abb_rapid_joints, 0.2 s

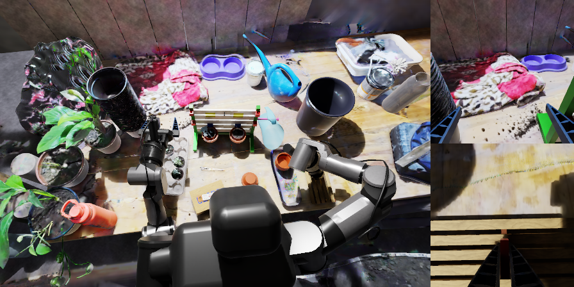R joints -74 -87 89 -114 -63 88 55, 305 -461 46, -1 -55 -83, -100 2 0, 10. L joints -21 9 12 -129 -162 -66 -85, 535 222 237, 96 -13 -23, -13 -99 0, 101. Camera 19 30 1137, 39 -2 -92, -9 -100 -2
T_ROB_R: MoveAbsJ [-74.0,-87.0,89.0,-114.3,-63.0,87.5,55.5], vmax, fine, tool0;
T_ROB_R: g_MoveTo 9.8;
T_ROB_L: MoveAbsJ [-21.3,8.7,11.8,-129.0,-162.2,-66.1,-85.4], vmax, fine, tool0;
T_ROB_L: g_MoveTo 101.0;

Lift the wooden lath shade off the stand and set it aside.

T_ROB_R: MoveAbsJ [-74.0,-86.8,89.0,-114.3,-62.9,87.5,55.6], vmax, fine, tool0;
T_ROB_R: g_MoveTo 34.9;
